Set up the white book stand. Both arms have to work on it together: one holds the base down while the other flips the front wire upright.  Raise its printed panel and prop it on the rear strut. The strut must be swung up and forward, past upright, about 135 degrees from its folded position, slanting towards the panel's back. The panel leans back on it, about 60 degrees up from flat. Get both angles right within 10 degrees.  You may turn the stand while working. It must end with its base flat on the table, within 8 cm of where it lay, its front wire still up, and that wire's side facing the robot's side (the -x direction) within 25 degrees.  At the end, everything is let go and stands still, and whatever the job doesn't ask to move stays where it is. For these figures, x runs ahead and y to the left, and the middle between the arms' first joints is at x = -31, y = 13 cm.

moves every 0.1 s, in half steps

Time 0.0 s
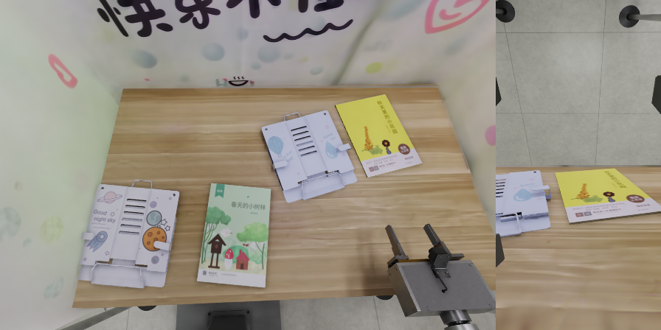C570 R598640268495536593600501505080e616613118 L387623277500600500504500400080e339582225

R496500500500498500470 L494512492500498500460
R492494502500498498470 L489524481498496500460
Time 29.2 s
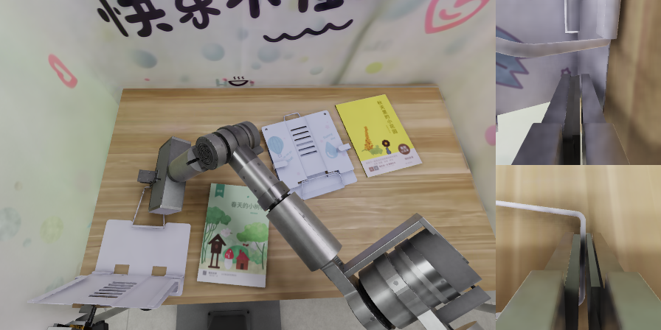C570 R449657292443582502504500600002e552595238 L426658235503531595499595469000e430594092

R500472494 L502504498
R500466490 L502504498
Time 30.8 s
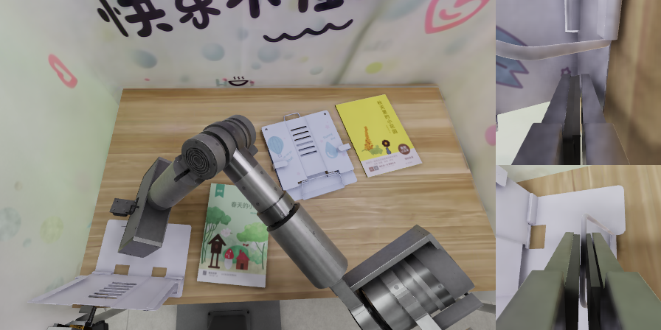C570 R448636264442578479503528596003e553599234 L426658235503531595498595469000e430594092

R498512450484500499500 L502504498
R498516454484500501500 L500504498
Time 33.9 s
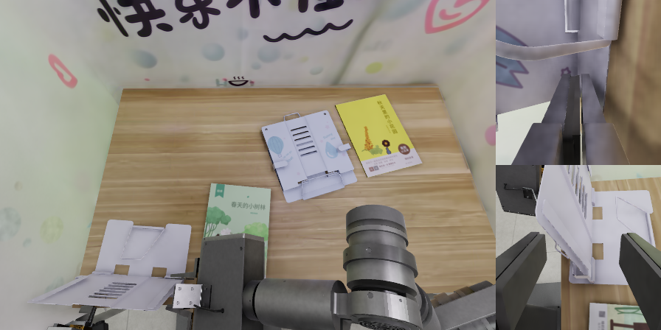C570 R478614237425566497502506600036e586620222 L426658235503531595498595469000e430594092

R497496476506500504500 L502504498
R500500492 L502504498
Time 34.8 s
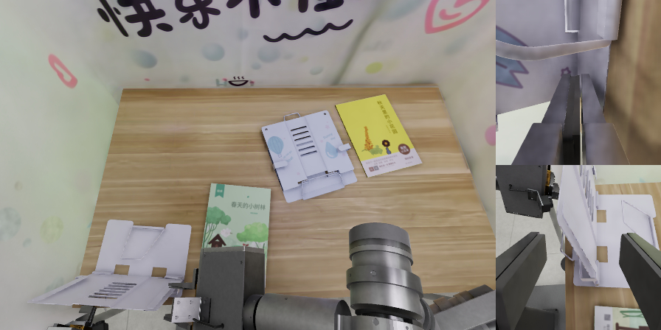C570 R478614235425566499503505600039e587621221 L426658235503531595498595469000e430594092

R493512488502504498508
R478522489 L502504498
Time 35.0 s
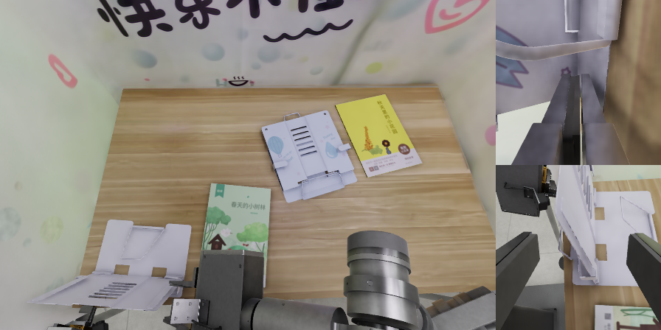C570 R477616234425566501504504600043e586621220 L426658235503531595498595469000e430594092

R468530495 L500504498
R466532500498500500490 L500504498
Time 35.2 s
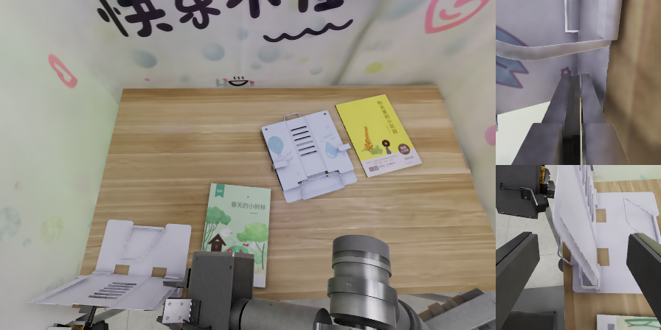C570 R474619234425566501505504600041e585622218 L426658235503531595498595469000e430594092

R466530506496500500490 L502504498
R479518523490500500484 L502504498
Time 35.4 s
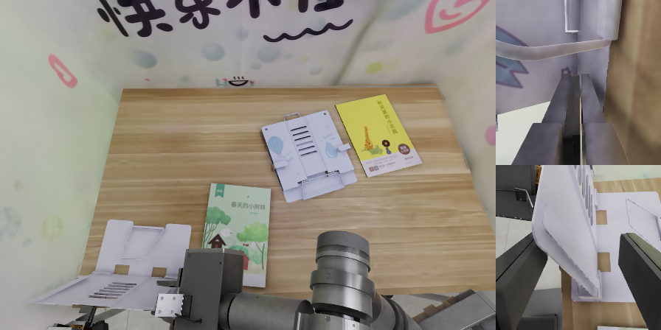C570 R471622235425566499505507600031e584622217 L426658235503531595498595469000e430594092

R492506536486500499487
R500502546484502501495 L502504498
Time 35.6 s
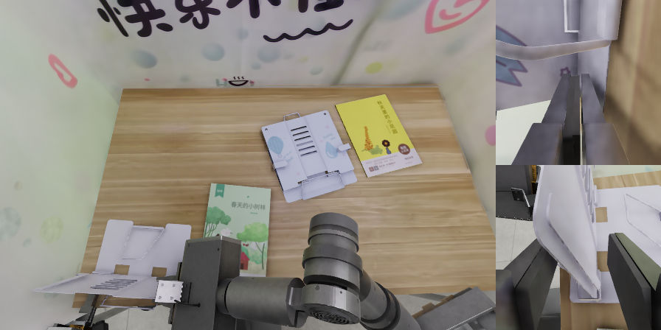C570 R470623239425566495505512599024e583622219 L426658235503531595498595469000e430594092

R502500550482500501500 L500504498
R502504552482500501500 L500504498
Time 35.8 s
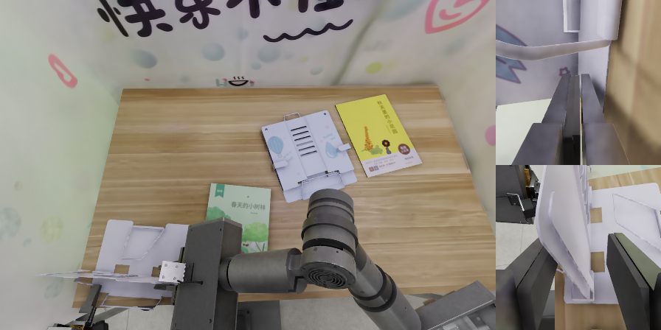C570 R470623244425565491505519598023e583620221 L426658235503531595498595469000e430594092

R502508552482502501500 L502504498
R502510546484500501500 L502502498
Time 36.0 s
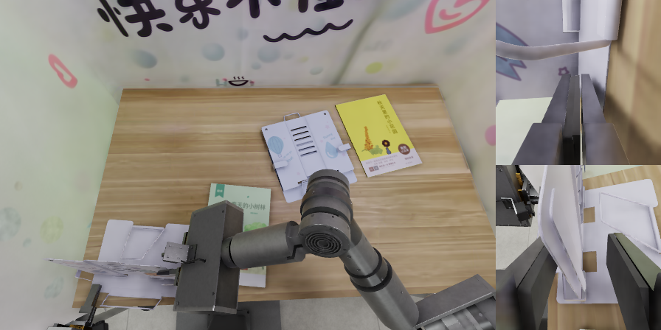C570 R471625249425564487505526597023e582619223 L426658235503531595498595469000e430594092

R502510544484500499500 L502504498
R500510536488500499500 L502504498
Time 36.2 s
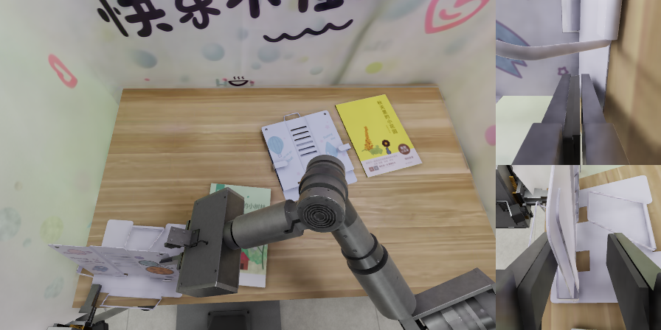C570 R471626253425564483505531595023e582618225 L426658235503531595498595469000e430594092

R499508526492500502500 L500504498
R501510522492500502500 L500504498
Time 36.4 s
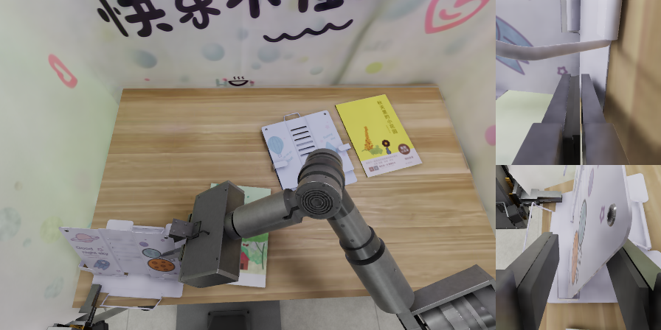C570 R471627255425563481505534594023e581617226 L426658235503531595498595469000e430594092

R501510520490500500500 L502504498
R501508516492500500500 L502504498
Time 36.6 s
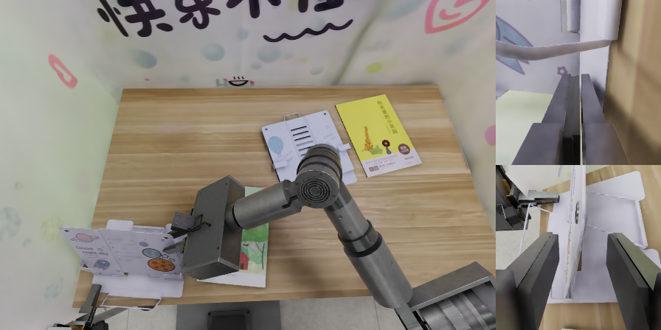C570 R471628257424562479505537593023e581616226 L426658235503531595498595469000e430594092

R499504514 L502504498
R500502508 L502504498
